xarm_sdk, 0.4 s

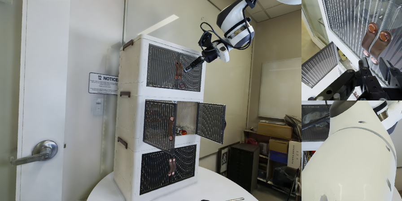R 688 -43 688, 54 59 -60, 75 -67 1, 25. Camera 143 555 536, 82 -57 -3, -57 -82 6
arm.set_servo_cartesian([688.1, -42.7, 687.7, 178.6, -53.1, 49.4])
arm.set_gripper_position(245)

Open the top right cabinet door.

arm.set_servo_cartesian([708.8, -32.9, 680.1, 180.2, -51.8, 47.5])
arm.set_gripper_position(239)
